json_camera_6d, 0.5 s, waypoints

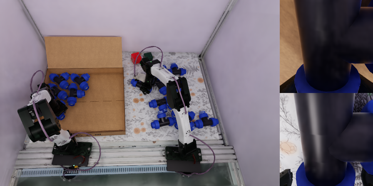R 53 -30 1127, -7 49 87, 47 -75 46, 80. L -467 133 989, -8 52 85, 57 -68 46, 55. Camera 989, 7 -49 -87
{"right": {"position": [0.053, -0.030, 1.127], "rotation": [-0.879, -0.444, 0.176, 0.472, -0.753, 0.458], "gripper": 0.080}, "left": {"position": [-0.467, 0.133, 0.989], "rotation": [-0.821, -0.517, 0.241, 0.565, -0.682, 0.464], "gripper": 0.055}}

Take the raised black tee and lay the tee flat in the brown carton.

{"right": {"position": [0.054, -0.024, 1.130], "rotation": [-0.883, -0.432, 0.184, 0.465, -0.753, 0.465], "gripper": 0.079}, "left": {"position": [-0.469, 0.134, 0.992], "rotation": [-0.821, -0.515, 0.247, 0.566, -0.681, 0.464], "gripper": 0.040}}
